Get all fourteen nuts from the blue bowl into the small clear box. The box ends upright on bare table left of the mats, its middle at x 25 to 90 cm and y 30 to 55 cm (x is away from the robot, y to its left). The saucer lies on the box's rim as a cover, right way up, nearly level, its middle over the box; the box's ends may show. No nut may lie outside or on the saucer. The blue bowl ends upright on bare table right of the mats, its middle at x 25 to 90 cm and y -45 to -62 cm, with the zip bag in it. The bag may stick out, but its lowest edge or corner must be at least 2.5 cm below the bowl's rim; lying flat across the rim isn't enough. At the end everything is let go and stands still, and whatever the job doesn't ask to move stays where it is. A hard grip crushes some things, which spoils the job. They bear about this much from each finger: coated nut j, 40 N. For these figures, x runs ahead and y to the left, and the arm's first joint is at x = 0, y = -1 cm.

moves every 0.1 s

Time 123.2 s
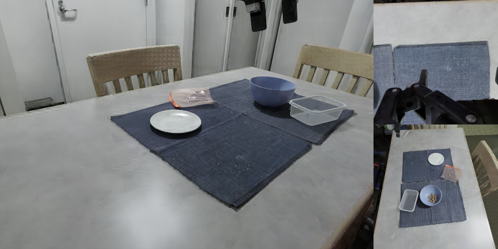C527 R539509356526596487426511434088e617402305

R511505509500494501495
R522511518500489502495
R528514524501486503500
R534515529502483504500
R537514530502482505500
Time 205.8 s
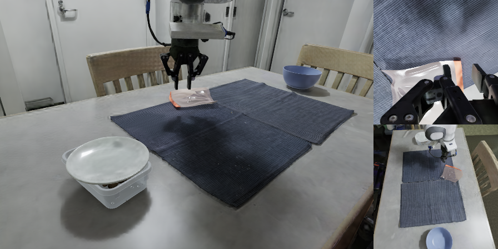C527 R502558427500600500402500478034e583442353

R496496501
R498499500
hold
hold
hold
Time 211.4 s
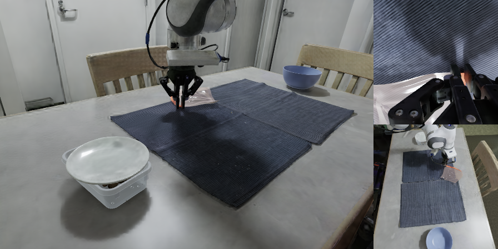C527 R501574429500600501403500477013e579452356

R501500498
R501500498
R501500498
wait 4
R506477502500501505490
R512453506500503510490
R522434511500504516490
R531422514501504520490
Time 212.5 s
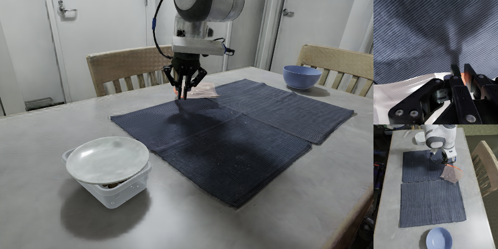C527 R503564431491600499402491484013e585446357

R545428517502504523490
R556439518502504524490
R558458516503504522490
R556472514504503520490
R550480513505503518490
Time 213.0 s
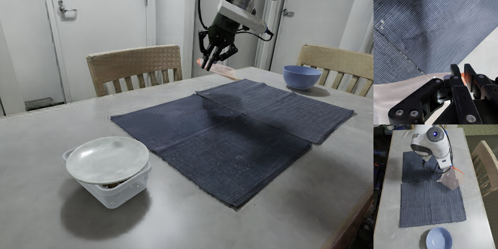C527 R520545440462592499408462493013e607429357

R533487507505501512490
R531487509505502511490
R531484512505502513490
R537481517505503515490
R533485515505502510490
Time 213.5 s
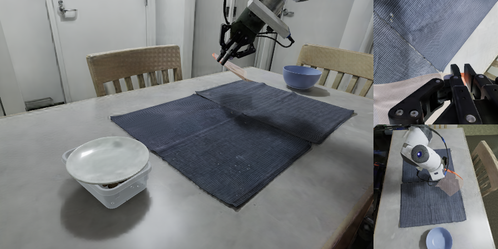C527 R532540445445584501416445498013e620426358

R537486517506503510490
R536486516505503512490
R538484518505504514490
R532488515505503510490
R534489516504503510490
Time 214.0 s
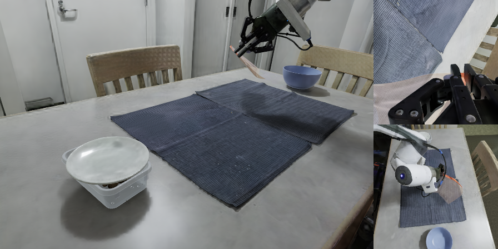C527 R545535451433574506426433502013e633425358

R533489515503503512490
R536487518503503515490
R529492514503502511490
R532492516503502512490
R532491518503502513490
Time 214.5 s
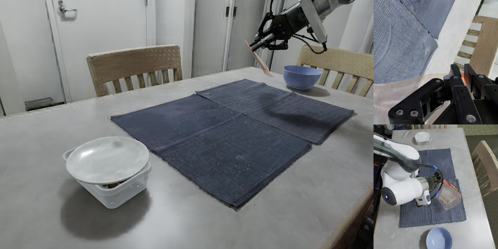C527 R557530456423562510438422505013e643426357

R535488521503503515490
R528490519503502512490
R530489522503503513490
R531488524503504514490
R535486526504504517490
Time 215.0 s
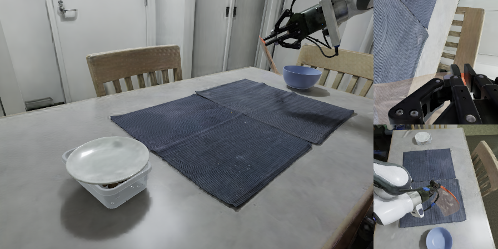C527 R569526461414549514452413508013e653429357

R528490522504503513490
R531490523504504513490
R533489524503504514490
R536487527503505516490
R529491522503504513490
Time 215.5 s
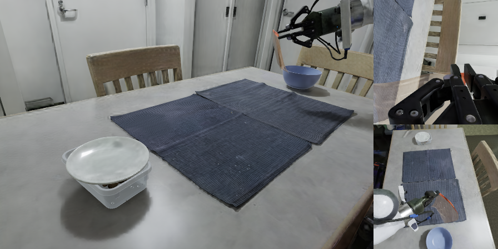C527 R581521467408533519468406510013e662434357

R532491523503504513490
R533491524503504514490
R538488527503505516490
R530493523503504512490
R533496523503504512490
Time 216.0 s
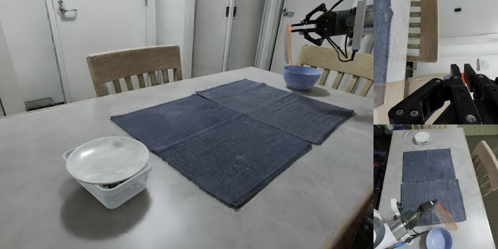C527 R593516473404517524485402511013e670441357

R535498524503504511490
R540497527503505512490
R533501522502504509490
R535506523502503506490
R534510522501502504490
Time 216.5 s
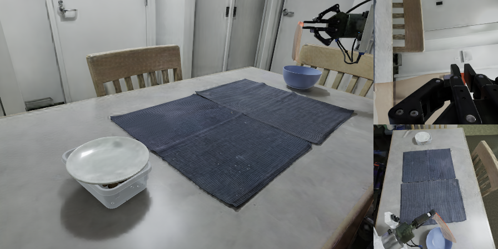C527 R605513479404504529498400510013e676448358

R533511522
R526512518
R522514516
R518515514
R516516513499498497490
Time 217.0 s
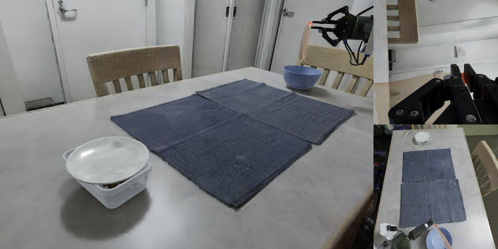C527 R614513484405500531502400508013e678453359

R514516512499498497490
R512516511499498497490
R510517510499498497490
R509517509498499497490
R509517509498499496490
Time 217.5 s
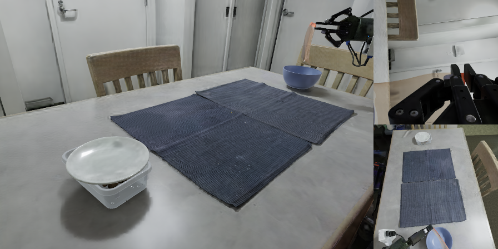C527 R618514486405499531503400508013e678457360

R509516508498498496490
R506515506499498496490
R504514506499498496490
R502514505498498496490
R501514504498498496490
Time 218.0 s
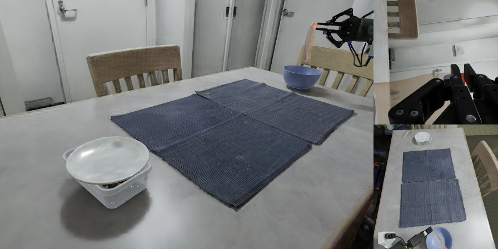C527 R620514487405499530503400508013e678458361

R501514503498498496490
R501515503498499496490
R501512503499499497490
R500508503
R500504502
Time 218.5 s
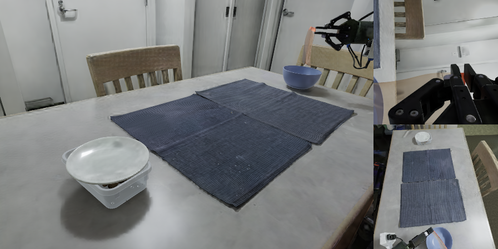C527 R620518488404503529500400509013e677460362

hold
hold
R501499499
R501499499
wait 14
R499502499
R499505499
R499507499
R499510499501500500490
R499512499
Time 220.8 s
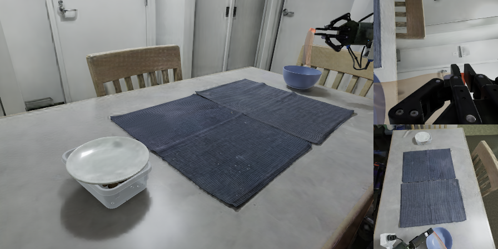C527 R620519488404503529500400510013e677461363

R499511499502500499490
R499512500503500499490
R499512500504500498490
R499511501504500498490
R499512501504500499490
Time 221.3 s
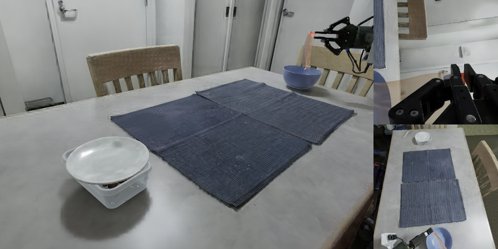C527 R620522487404503529500400510013e677462363

R499513502504500499490
R499512503503500499490
R499513503503500499490
R500513504503500499490
R500512505504500498490
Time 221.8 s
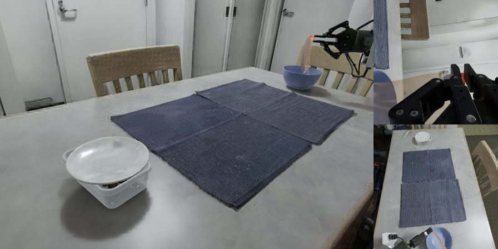C527 R620525487404503529500400510013e678464363

R500512505504500498490
R499512505504500498490
R499512506504500499490
R498513506503500499490
R498514506503500499490
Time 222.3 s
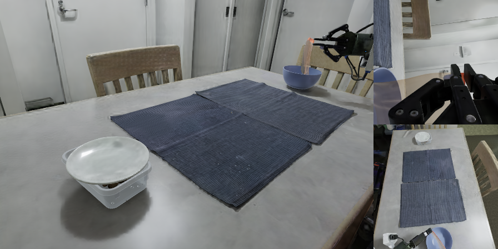C527 R621528487404502529500400510013e678465363

R498513506503500498490
R497513506503500498490
R497514506504500498490
R497512506504500498490
R500500500500500500490
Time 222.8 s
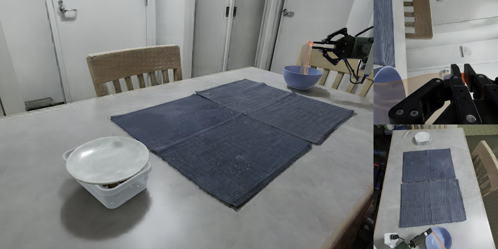C527 R621530486404502529501400509013e678467364

R500500500
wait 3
R500499503501500499490
R500499506
R500499509502500498490
R500499511503500498490
R499502510503500498490
